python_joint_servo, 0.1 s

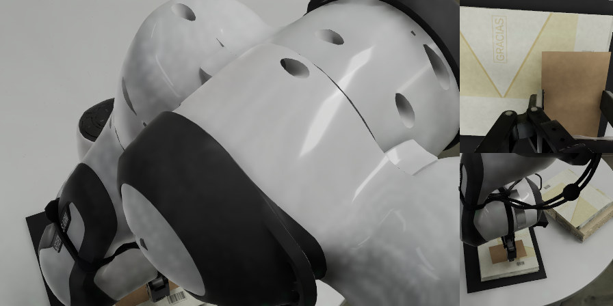R joints 31 39 -1 -127 7 162 -80, 444 253 68, -5 -2 -100, -96 -26 6, 62. Camera 1 217 1032, 54 -9 -84, -17 -98 0
arm.servo_j([0.542, 0.672, -0.019, -2.211, 0.118, 2.826, -1.400])
arm.gripper.move(0.062)

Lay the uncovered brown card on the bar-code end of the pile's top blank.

arm.servo_j([0.545, 0.755, -0.013, -2.186, 0.130, 2.905, -1.354])
arm.gripper.move(0.048)
